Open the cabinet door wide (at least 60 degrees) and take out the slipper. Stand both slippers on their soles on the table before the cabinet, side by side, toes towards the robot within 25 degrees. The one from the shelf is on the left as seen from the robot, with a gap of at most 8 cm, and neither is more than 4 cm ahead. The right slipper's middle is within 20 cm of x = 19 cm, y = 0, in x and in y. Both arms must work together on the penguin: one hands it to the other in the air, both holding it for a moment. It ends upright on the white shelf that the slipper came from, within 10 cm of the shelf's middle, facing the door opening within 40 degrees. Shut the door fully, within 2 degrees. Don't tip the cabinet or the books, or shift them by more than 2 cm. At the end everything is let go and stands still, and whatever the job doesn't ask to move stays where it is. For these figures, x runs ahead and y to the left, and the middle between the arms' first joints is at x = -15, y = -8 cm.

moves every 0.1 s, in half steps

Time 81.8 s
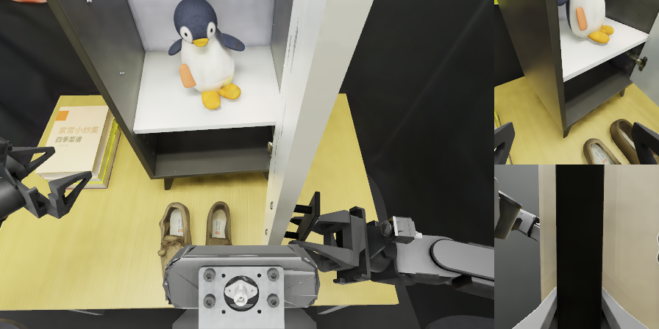C559 R513602278407466512513500599030e631597258 L416620317550535579585499447099e357562224

L483516494496496504500
L489514495
L495512493
L495510493
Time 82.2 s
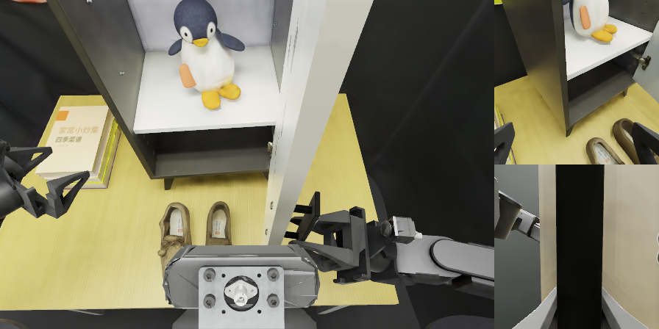C559 R513602278407466512513500599030e631597258 L415620317549535580585500448099e357562223

L495512493
L495508495
L498504496
hold
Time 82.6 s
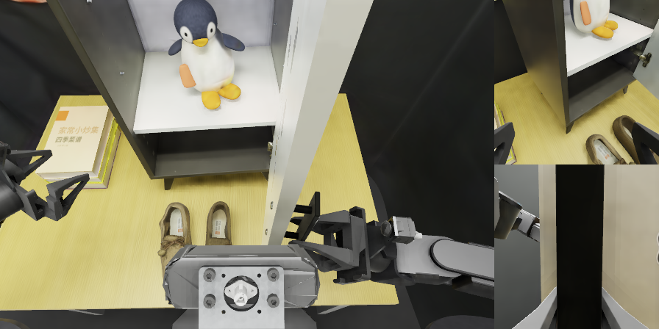C559 R513602278407466512513500599030e631598259 L415621317548537579585500448099e357562223

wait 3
R484500500500504500490
R468500502500508500490
R446498502498512504490
R432498506498514504490
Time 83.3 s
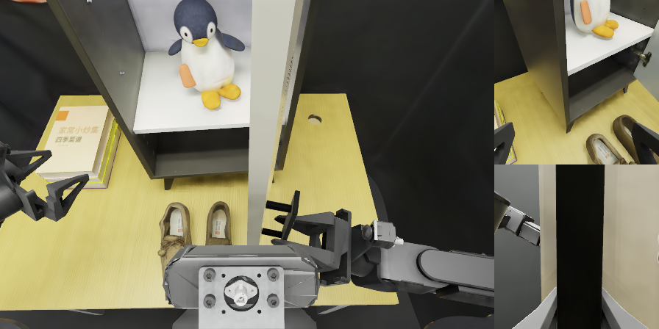C559 R505602279408466520521499598030e626607263 L415621317548537579585500448099e357562223

R438498505498512504490
R441496509498512502490
R437498513498514502490
R441496513500512504490e421598515
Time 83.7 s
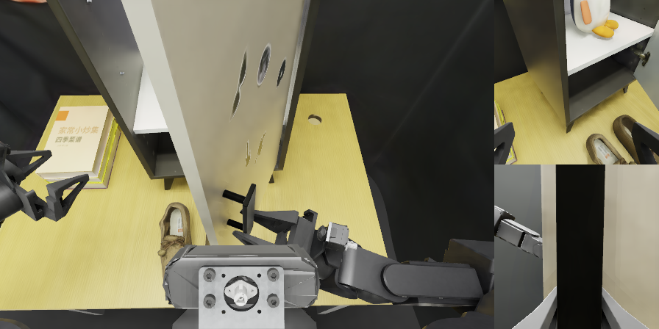C559 R493602282411467530532499595030e611626271 L415621317548537579585500448099e357562223

R440498517498512504490e417592510
R438498523498516504490
R440498521498512504490
R443498525500512502490
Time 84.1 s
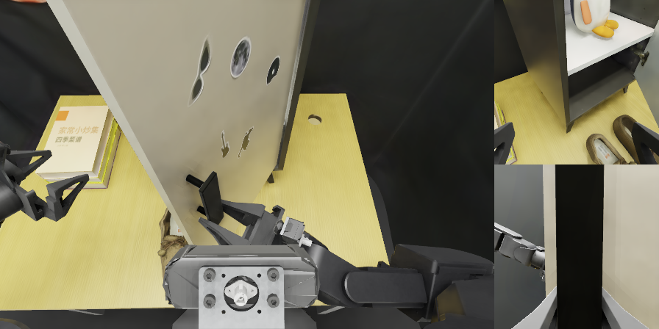C559 R481602287415466540542500591030e594641274 L415621317548537579585500448099e357562223

R439500531500516500490
R443498529500512502490e416548504
R445498533500512504490e420540501
R445502543500518502490
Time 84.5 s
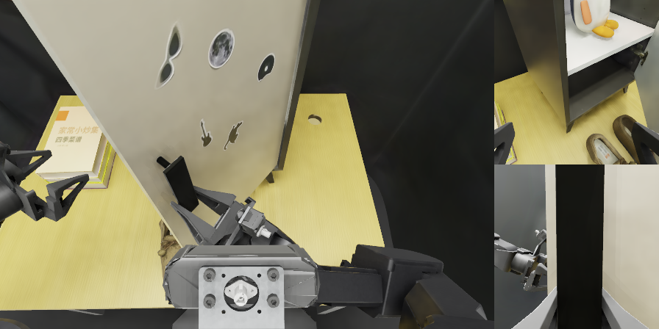C559 R470602293420466549552500585030e578649276 L415621317548537579585500448099e357562223

R448498536500514502490
R449498542500514502490
R447502549500516498490
R449500546500514500490
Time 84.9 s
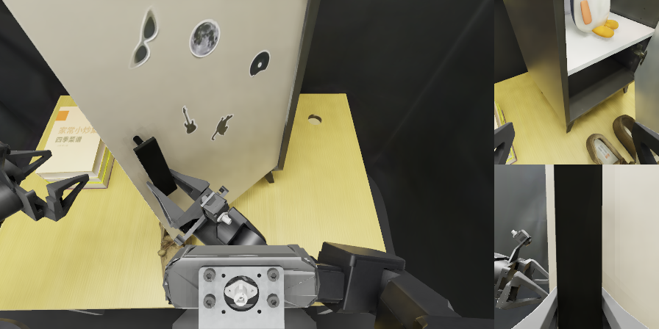C559 R461602301426465558561501579030e563653278 L415621317548537579585500448099e357562223

R452498552502514500490
R452500558502518498490
R456500556502516498490e439502509
R459500559502516498490e445498509
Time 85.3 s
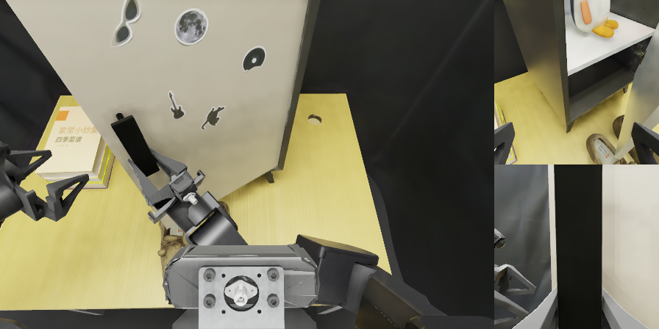C559 R453602311433465565569501572030e551653280 L415621317548537579585500448099e357562223

R461500563500518500490
R463500561500516500490
R467500564502516498490
R468500570502518498490
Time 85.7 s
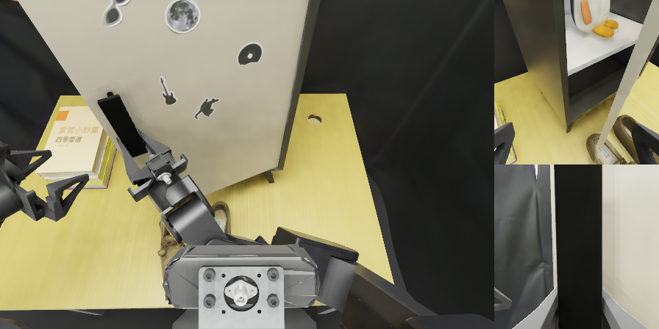C559 R446602322440465572577501564030e542652282 L415621317548537579585500448099e357562223

R472500566500516498490
R476502569500516498490
R480502569502518498490
R482500569500518498490e466468532
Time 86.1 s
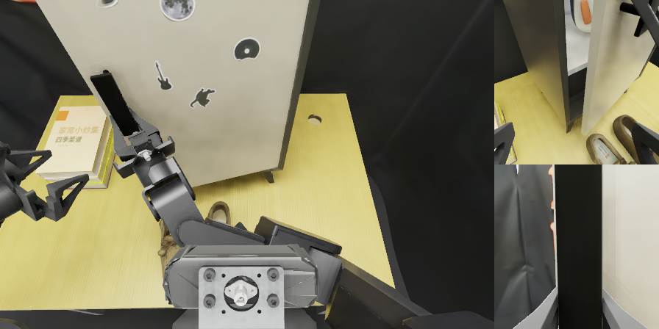C559 R441602333448465578583501555030e534648285 L415621317548537579585500448099e357562223

R489502546500510498490e483472530
R494500537502508496490
R501502522502506498490e498480520 Le500500500
R497502529500506498490
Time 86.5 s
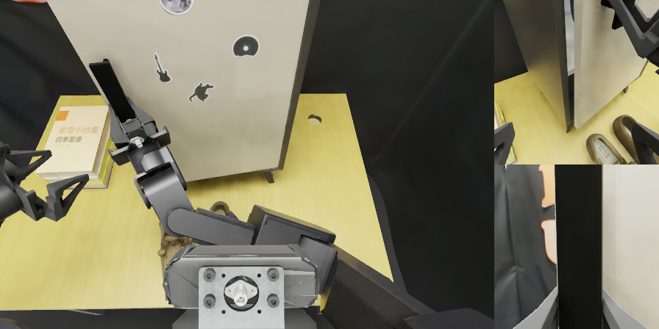C559 R440602339452466581586501552029e531644290 L415621317548537579585500448099e357562223

R500498520e501476526 Le500500500
R501500522502506498490
R502500518e503478524 Le500500500
R500502520
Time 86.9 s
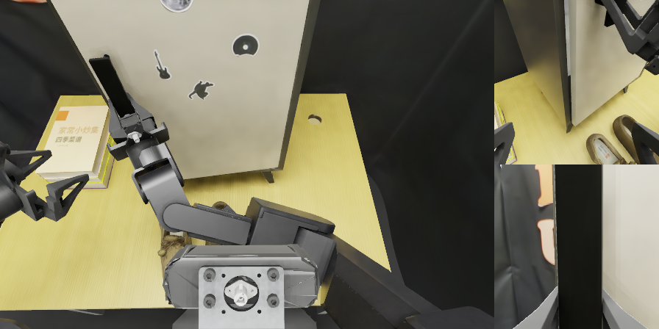C559 R439602341454466582587501550029e530641293 L415621317548537579585500448099e357562223

R501500524502504498490
R501500524500506498490
R503502522e501476522 Le500500500
R503500522e501474524
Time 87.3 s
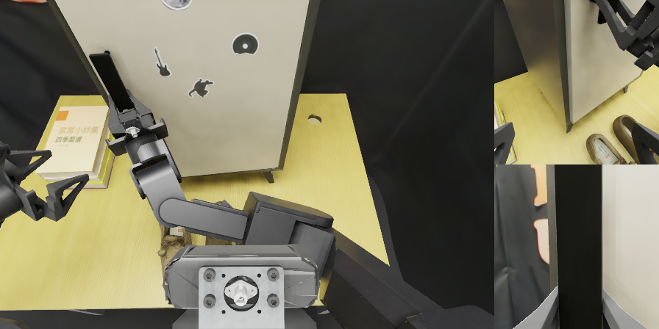C559 R438602344455466583588502548029e529638295 L415621317548537579585500448099e357562223

R502500520502504498490
R504500514e502484514 Le500500500
R504500518502504498490
R504500516
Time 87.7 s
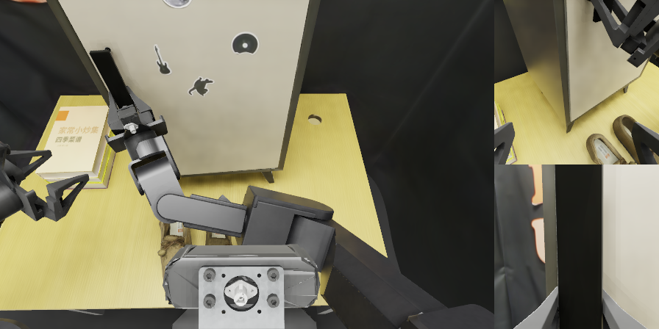C559 R438602346456466583588501547029e529636298 L415621317548537579585500448099e357562223

R503500512
R503500512
R503502512
R505500509
R503500510
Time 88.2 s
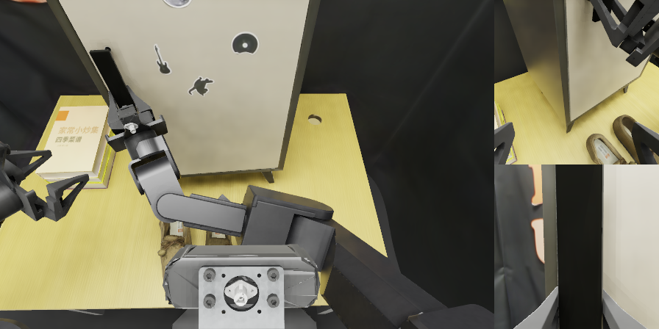C559 R438602346456466583588501547029e529636298 L415621317548537579585500448099e357562223

R503500508
R503500506
R502500504
R502500504
R502500504
R502500504
R502500504
R502500504
R502500504
R502500504
R502500504
R502500504500502500539
R502500504500502500539
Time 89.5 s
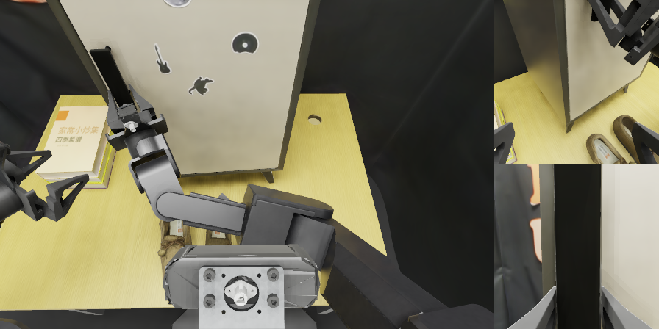C559 R438602347456466583589500546044e529635298 L415621317548537579585500448099e357562223

R502500502500500500534
R506500501500502502513
R511500507
R511500507
R511500507
R513500494
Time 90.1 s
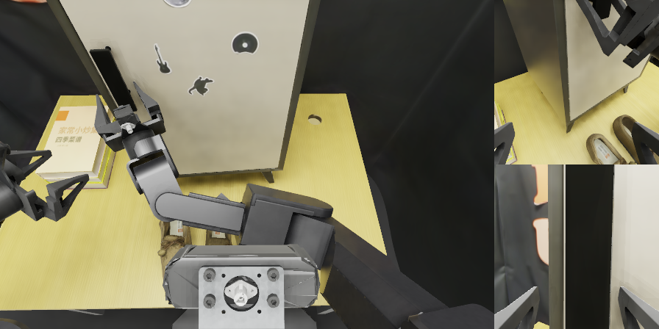C559 R437602346456465583588499547065e528635298 L415621317548537579585500448099e357562223

R514502480
R513504460
R509508443
R496514446498492500500
